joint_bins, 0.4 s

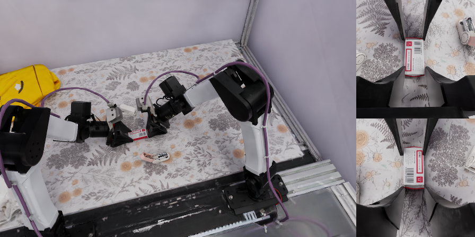R joints 27 114 60 -2 -49 -47, 318 -13 21, -2 84 -54, 100 1 -1, 39. L joints -18 113 48 17 63 43, 314 60 24, 1 -93 -36, -100 -2 2, 37. Camera -194 5 795, 56 -15 -81, -25 -97 0

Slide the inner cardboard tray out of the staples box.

128 127 128 127 128 128 88 128 128 128 128 128 128 94
